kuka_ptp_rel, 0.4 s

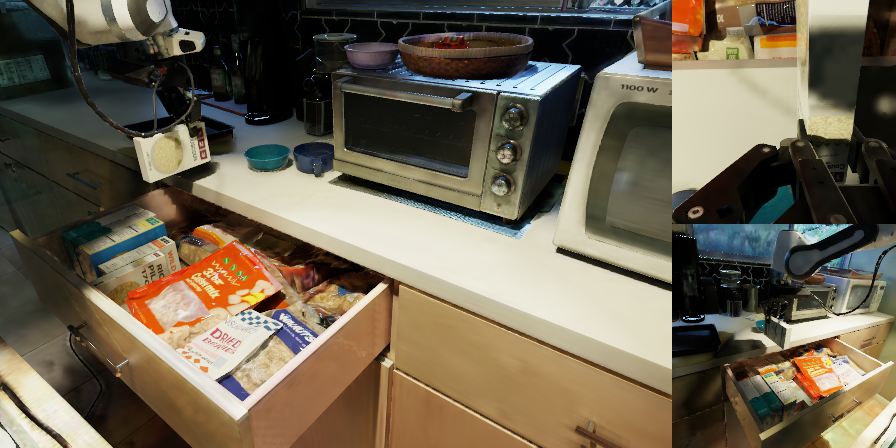R joints 3 17 23 -104 -13 129 35, 615 271 376, 17 2 -99, 6 100 3, 28. Camera 31 -589 673, 69 53 -49, 60 -80 -3

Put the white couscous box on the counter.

PTP_REL {A1 2.95, A2 10.12, A3 -1.69, A4 15.16, A5 -2.20, A6 -5.27, A7 -1.11}
GRIP(0.0)
